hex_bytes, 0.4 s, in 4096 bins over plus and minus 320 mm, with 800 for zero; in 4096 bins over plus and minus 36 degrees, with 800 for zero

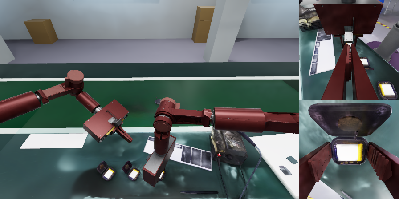R 37 599 264, 1 100 0, 53 0 85, 49. L -82 472 337, 75 47 -47, -53 1 -85, 0. Base. Camera 612, 0 63 78, 100 0 0

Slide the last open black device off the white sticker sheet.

8007FD800800800800391800800800800800800FFF800800800
